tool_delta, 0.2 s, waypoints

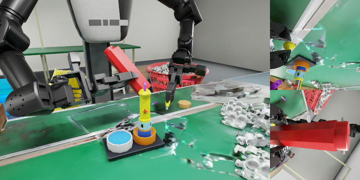R -8 175 601, 84 -1 54, 43 -58 -69, 47. L 141 300 665, -36 64 -68, -25 -77 -59, 20. Camera 366, -1 34 94, 100 2 0

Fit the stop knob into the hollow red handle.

R500501498500500500484 L505510499496493493485
